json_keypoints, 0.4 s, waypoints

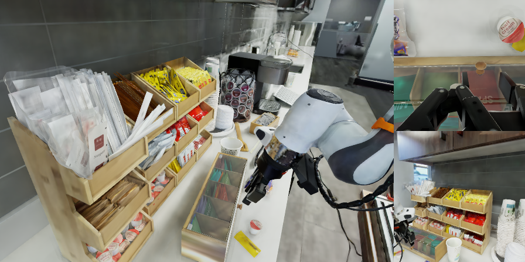R 464 126 90, 31 4 -95, -16 99 -1, 44. Camera 376 625 559, 42 -77 -48, -87 -50 5
{"arm": {"points": [426.1, 120.8, 203.5, 468.8, 94.4, 90.0, 458.8, 157.3, 89.4]}}

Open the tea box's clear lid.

{"arm": {"points": [418.5, 121.9, 204.8, 460.5, 96.6, 90.7, 449.3, 159.7, 90.6]}}
